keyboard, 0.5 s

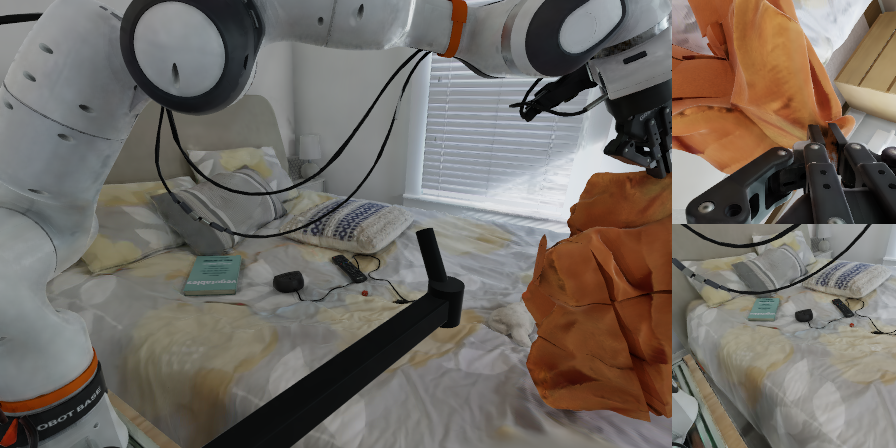R 472 92 525, 57 81 16, 78 -59 21, 10. Camera 585, 0 32 95, 100 0 0

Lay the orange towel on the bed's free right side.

> a63 f25 s2 k1 j2 x10
